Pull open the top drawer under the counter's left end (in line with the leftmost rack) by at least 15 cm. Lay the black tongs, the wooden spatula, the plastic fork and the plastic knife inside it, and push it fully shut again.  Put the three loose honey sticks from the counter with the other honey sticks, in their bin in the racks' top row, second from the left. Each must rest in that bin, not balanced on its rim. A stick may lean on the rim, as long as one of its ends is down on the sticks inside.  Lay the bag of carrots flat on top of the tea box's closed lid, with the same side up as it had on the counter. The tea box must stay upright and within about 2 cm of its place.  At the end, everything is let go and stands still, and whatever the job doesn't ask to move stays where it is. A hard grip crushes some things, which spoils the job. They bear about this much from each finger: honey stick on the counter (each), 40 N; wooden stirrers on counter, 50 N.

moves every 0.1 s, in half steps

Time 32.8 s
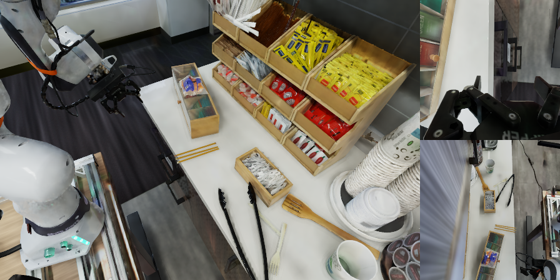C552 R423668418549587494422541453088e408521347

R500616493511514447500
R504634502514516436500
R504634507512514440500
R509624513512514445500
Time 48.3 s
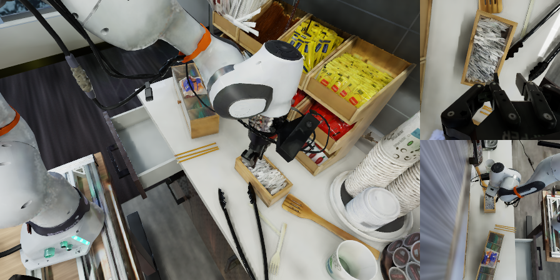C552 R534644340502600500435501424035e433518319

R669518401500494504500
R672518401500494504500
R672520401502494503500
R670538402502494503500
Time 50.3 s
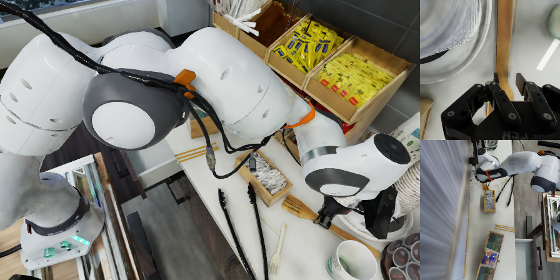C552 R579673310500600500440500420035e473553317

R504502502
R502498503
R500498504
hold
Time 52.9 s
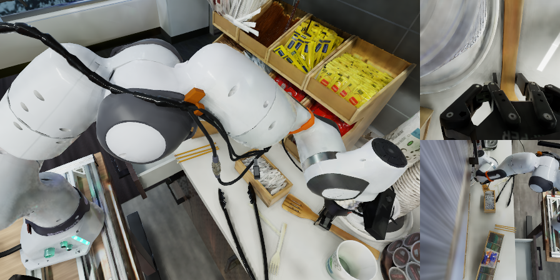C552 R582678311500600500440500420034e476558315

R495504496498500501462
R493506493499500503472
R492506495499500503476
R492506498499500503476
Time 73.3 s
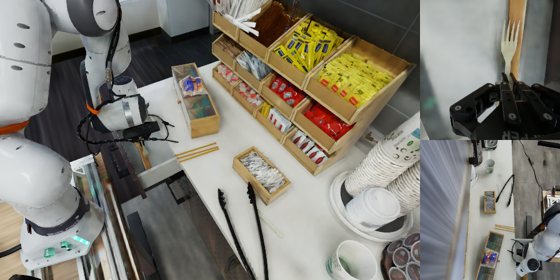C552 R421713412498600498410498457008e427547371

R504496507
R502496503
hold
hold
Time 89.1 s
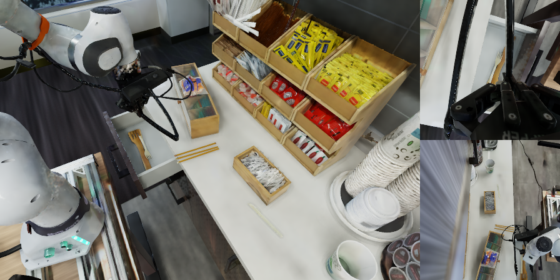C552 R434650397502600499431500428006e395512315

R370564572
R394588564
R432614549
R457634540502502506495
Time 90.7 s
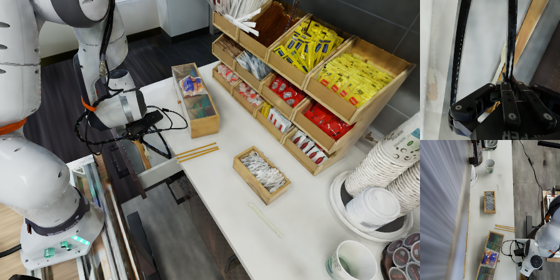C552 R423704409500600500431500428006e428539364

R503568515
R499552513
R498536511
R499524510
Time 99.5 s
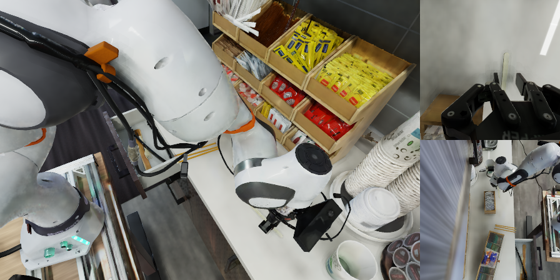C552 R544675307500600500424500435035e457532308

R494494502
R494494502
R493496500
R496494500
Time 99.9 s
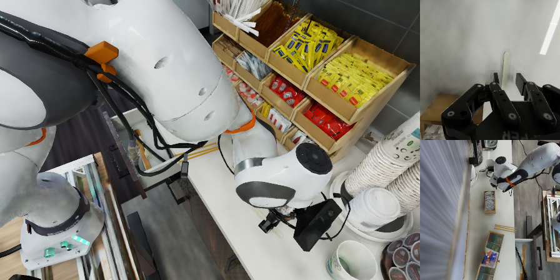C552 R544675307500600500424500435035e457532308

R496494500
R497494499
R497494499
R497496499
R497496499
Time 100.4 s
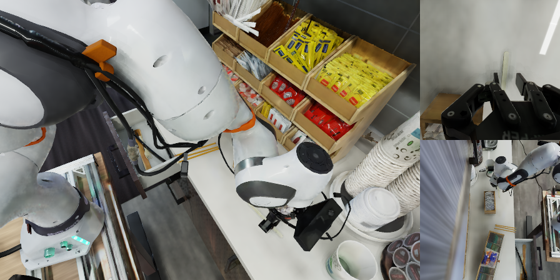C552 R544675307500600500424500435035e456532308

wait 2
R496502500
R496502500
R501502502500500500506
R508502505499502498506
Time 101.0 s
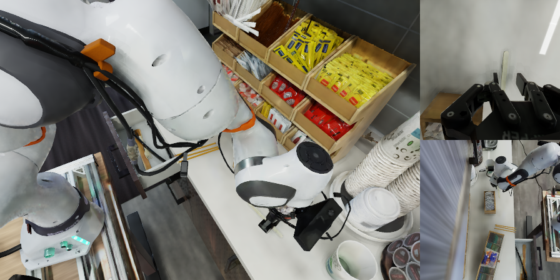C552 R544675307500600500424500435039e456531308

R512502507
R512508507
R512514507
R512520507
R510526505
R510532505
R512536504
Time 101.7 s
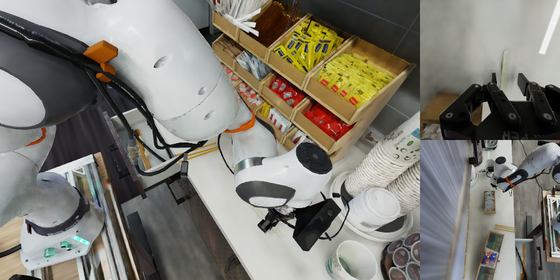C552 R543676307499600500424499435041e457532308

R515538505
R518538505
R519538504
R520538506
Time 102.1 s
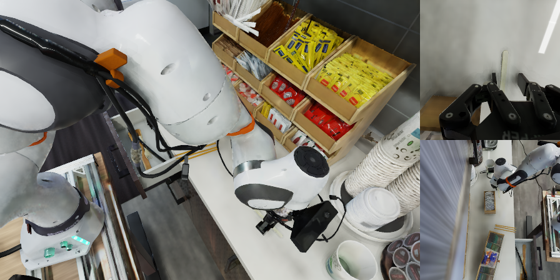C552 R542678307498600500424499435041e458533308

R522540505
R500500500500500500500
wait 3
R500500500500500500460
R500500500500500500460
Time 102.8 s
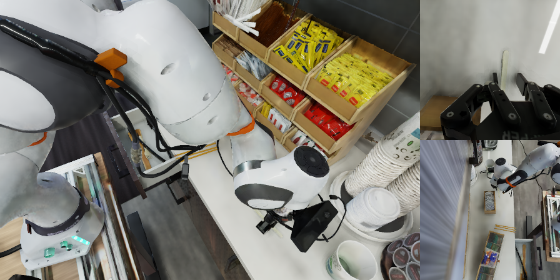C552 R542678307499600500424499435032e458533308

R500502500500500500463
R499504498500500500474
R499504498500500500484
R499504498500500500493
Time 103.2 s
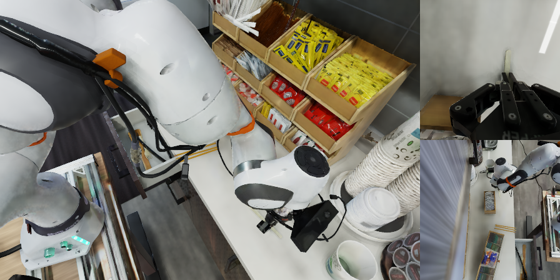C552 R542678307498600501424499435008e458533308

R499504498500500500493
R499504498500500500493
R499504498
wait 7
R499476498
R499446498
R491396508
R486350519
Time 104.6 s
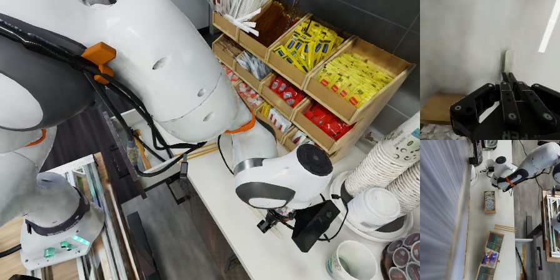C552 R542673307498600501424499435008e455530308

R457334551
R429338579499502498493
R396380608498506497493
R374422626496508498493
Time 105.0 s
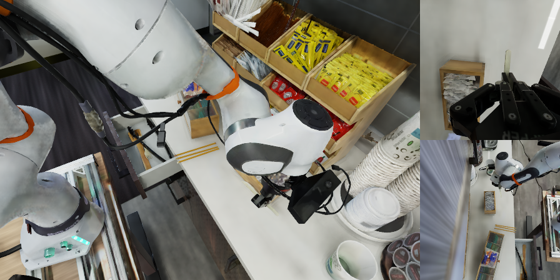C552 R536655315498600502423500436008e441521310

R362458634496508498493
R361476632496508498493
R369480629497508495493
R377480627499508491493
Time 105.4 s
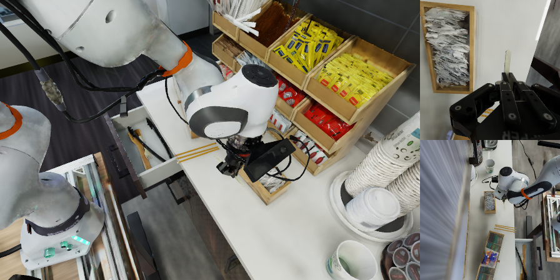C552 R513652339495600500421496438008e426515314

R383478628500510488493
R382478631500510488493
R384478634502510489493
R383478637503510491493
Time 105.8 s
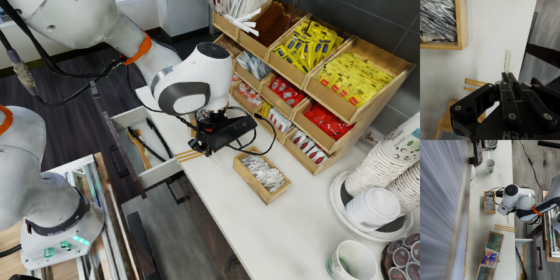C552 R494652357497600498420496441008e415513316

R383480637503512491493
R382480635506512491493
R377486631506510491493
R371490626506508491493
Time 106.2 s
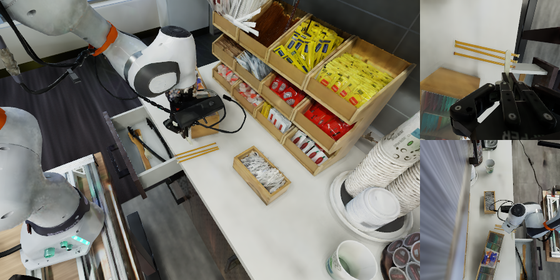C552 R477652374498600497418497443008e409512318

R363498609506496494493
R356504598507484496493
R352524566507476496493
R353542542508472497493
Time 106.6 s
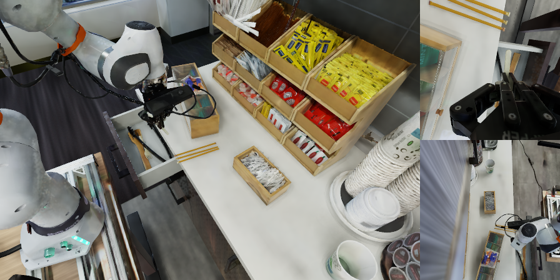C552 R452657388499600497423497436008e404512320

R378566521508478497493
R406586513508484497493
R441604516506492498493
R464618521506496501493
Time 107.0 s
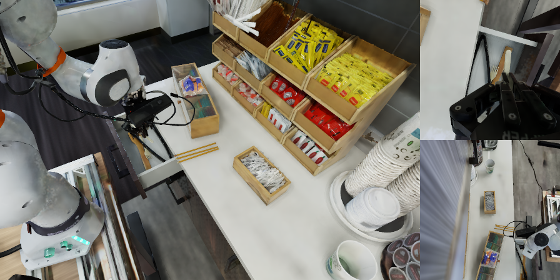C552 R438668386503600497430500428008e408513324

R481630529507500503493
R491638534507504507493
R501640535505506508493e641596642
R504642536504506507493
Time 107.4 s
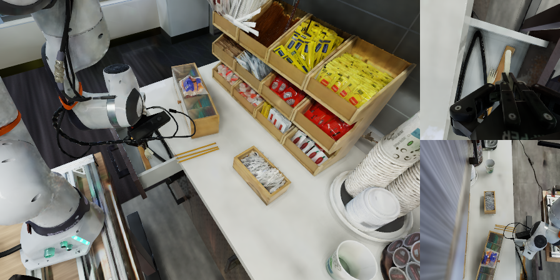C552 R435685386501600499430500428008e426521338

R507626536
R511608536
R513592535
R514582534
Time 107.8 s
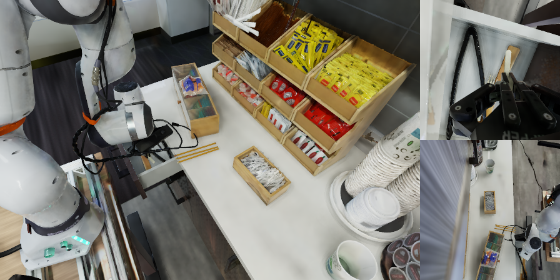C552 R434700386498600499429498430008e432533355

R517572530
R516564528
R517546527
R519528526
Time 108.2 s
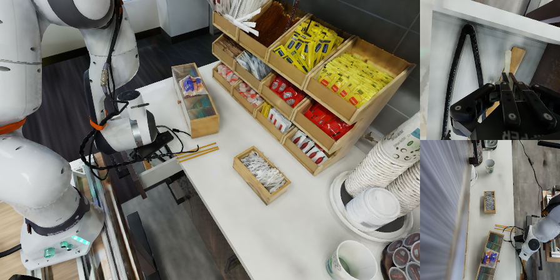C552 R433708386498600498429497429008e430540364

R520514528504498495493
R520506528504498495493
R519502526504498495493
R518502524504498495493
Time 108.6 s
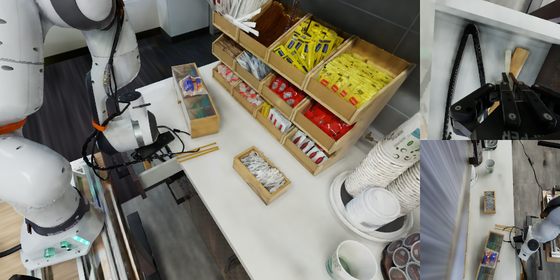C552 R435709388499600499429498429008e430542366

R513502520
R509504513
R502504506
hold
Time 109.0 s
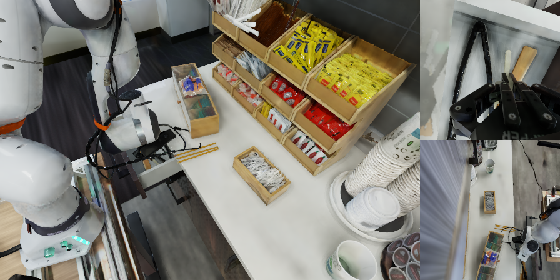C552 R436710390501600500430500429008e428542367

hold
hold
hold
hold
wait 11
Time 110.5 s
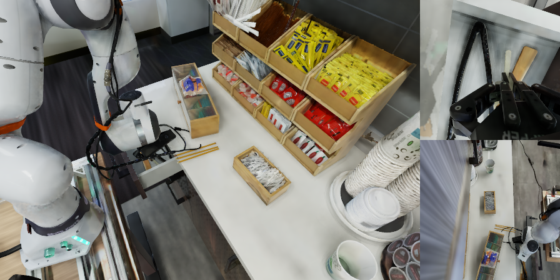C552 R436710390501600500430500429008e428543368

R495498496500502500516
R491498494500502500516
R491498494500500500515
R494498494500500500505
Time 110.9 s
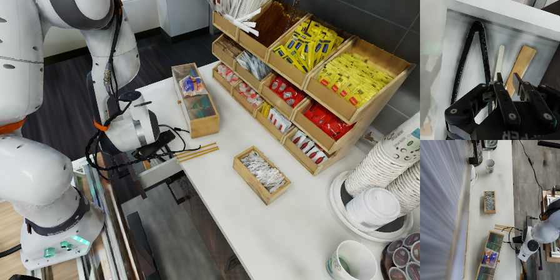C552 R435710390500600500430500429024e428543368

R497498495
R498498497
hold
hold
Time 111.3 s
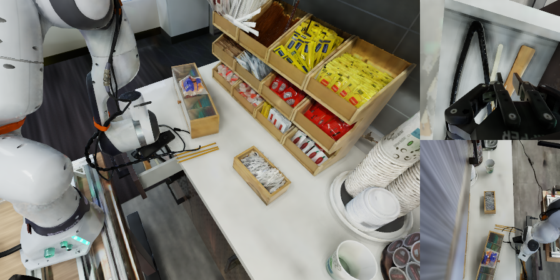C552 R435710389500600500430500429024e428543368

hold
R495470496499500498507
R491440494499500498507
R491392494499500498505
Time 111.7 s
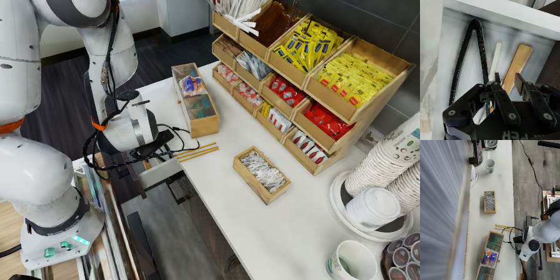C552 R433707389500600500430500429031e428539364

R495352492
R484324494498502494500
R475312487497504488500
R427356483493510474500
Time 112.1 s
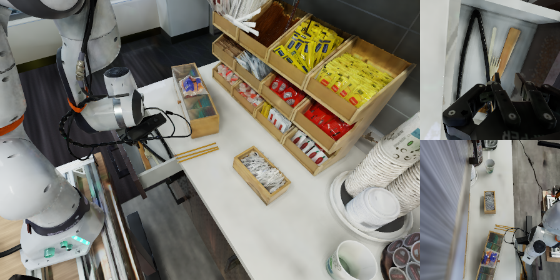C552 R428686394499600502427501431031e427524344

R378406481487516461500
R342452487486524452500
R317478504487530447500e405494523
R304492521489534443500e422516560
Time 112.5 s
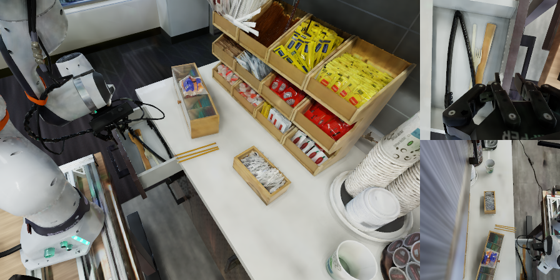C552 R412679390513599495423507436031e412516336

R300496536492534439500e432536594
R316536540495530448500
R337582536496526460500
R404638514493518478500
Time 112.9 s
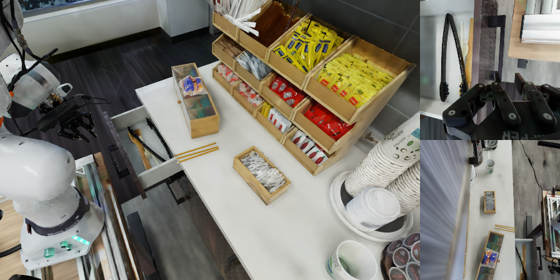C552 R382680392541591491421531448031e401522349

R461678499491514489500
R502680492491510497500
R514666489492508498500
R502630496494506502500
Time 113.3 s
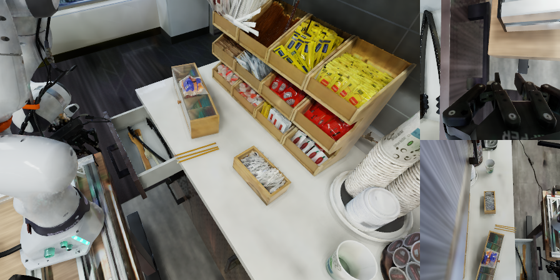C552 R382702389544589486420532450031e400538369

R493596504
R484560513
R482534516
R485518517
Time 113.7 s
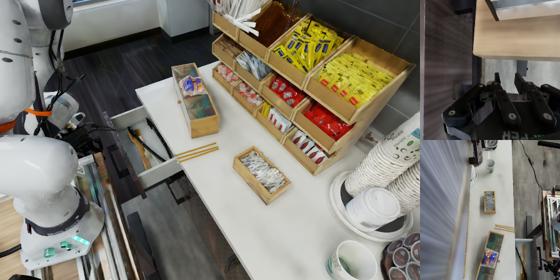C552 R382710388544589484419531450031e400546375

R486512516
R490510514
R491510508
R493510504
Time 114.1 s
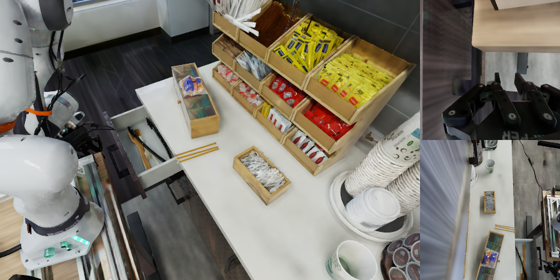C552 R381711390543589485419531451031e399547376

R496506500
R497504499
hold
hold
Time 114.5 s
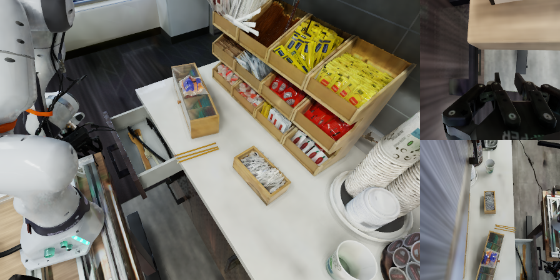C552 R380712390543589485419531451031e399548377

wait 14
R514496507
R527498516502500499500
R541498523
R549498528502500496500
R564500537504500495500
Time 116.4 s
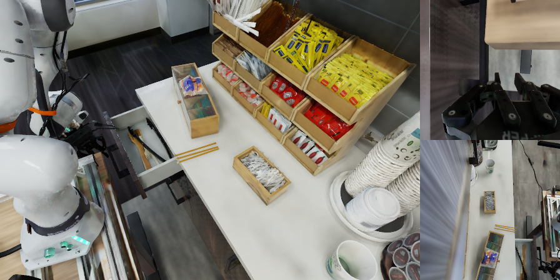C552 R385712392544589486419533452030e400547376

R576502544505498492500
R599502558506498487500
R615502568508500483500
R627502575509500480500
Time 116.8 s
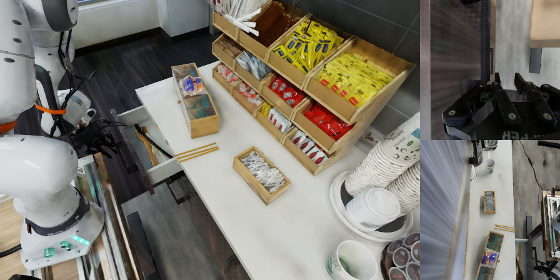C552 R394712398548587489421537452030e402548377

R631502575510500479500
R631502575510500479500
R629504574509500477500
R624504570508502478500
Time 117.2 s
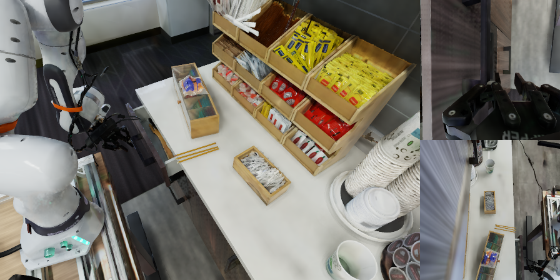C552 R410712407554584494424545454030e405549377

R619506566508502478500
R603506557506502480500
R588504548505502482500
R573504539504502483500
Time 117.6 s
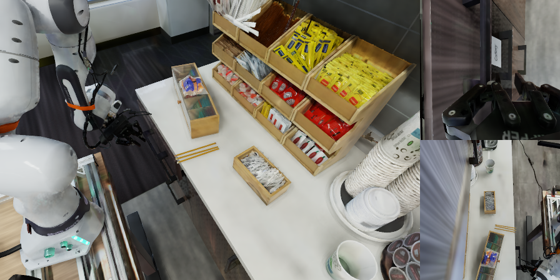C552 R422713414558581497426551456030e407551378

R564504533503502486500
R559504529501500487500
R559504529501500487500
R560504530500500488500
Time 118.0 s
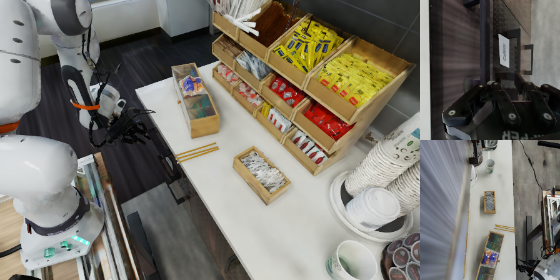C552 R427713417560580498428554457030e408552379

R561504532500502488500
R552504526501500490500
R545504521499500491500
R540502517499500491500
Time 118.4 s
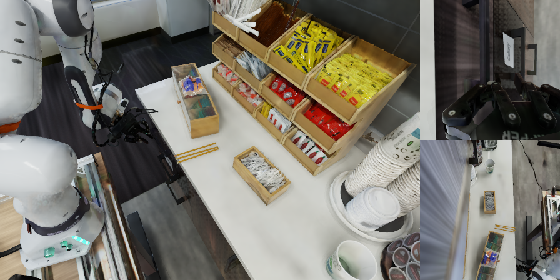C552 R429713419561579498428555458030e408552379

R540502517499500491500
R540502517499500491500
R540502517499500491500
R540502517499500491500
R540502517499500491500
R518486505499500491500
R497470492499500491500
R487430480502506496500
R477390467506510501500
